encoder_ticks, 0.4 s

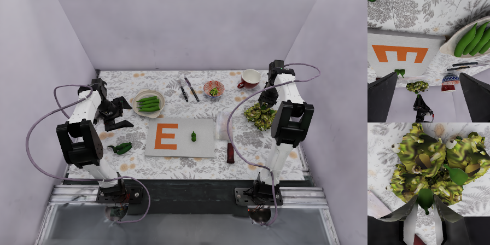R joints -9 117 103 -60 8 22, 421 -380 106, 25 -18 -95, -53 -85 2, 21. L joints 10 96 78 -67 16 -93, 329 284 134, 13 -26 -96, 97 24 7, 93. Camera -198 2 934, 53 2 -85, 2 -100 -2
1942,3383,3216,1368,2136,2302,21,2165,3138,2935,1283,2233,988,93

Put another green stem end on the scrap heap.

1925,3408,3213,1413,2123,2276,14,2165,3138,2935,1283,2233,988,93
